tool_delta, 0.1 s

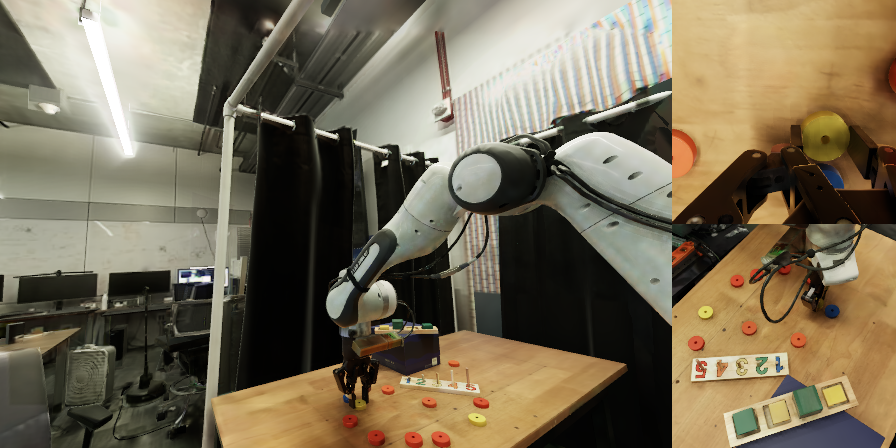R 42 365 776, 0 100 0, -86 0 -52, 35. Camera 381, 1 -14 99, 100 5 0

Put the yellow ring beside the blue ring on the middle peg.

R505480474499501494465
